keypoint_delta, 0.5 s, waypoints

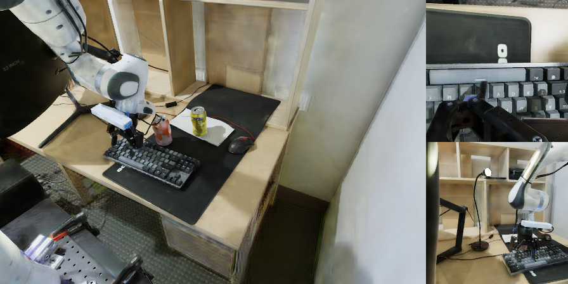R -340 579 651, -29 93 -24, -85 -14 50, 88. Camera 629, -1 64 77, 100 1 0

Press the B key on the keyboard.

R501516500499500499499500499
